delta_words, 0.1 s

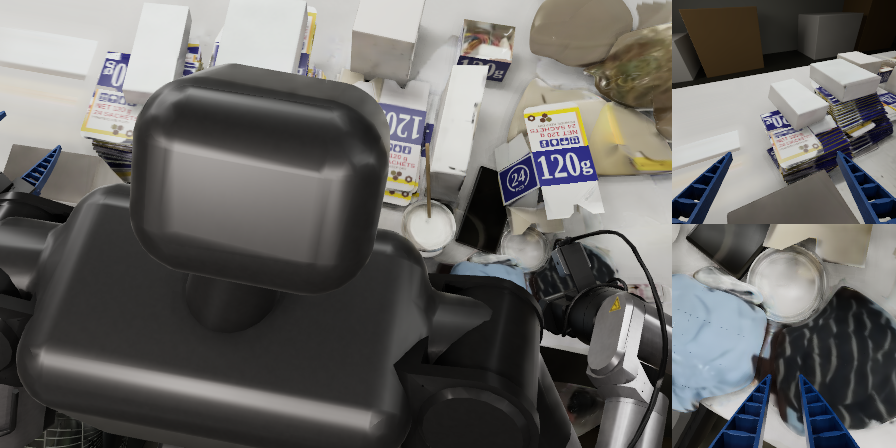R 362 1035 186, -10 94 33, 95 -1 31, 27. L -458 840 399, 50 28 82, 85 1 -52, 101. Camera 1063, 0 95 30, 100 0 0

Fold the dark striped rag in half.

R left 4 down 9 near 2 tipaway 0 close 5
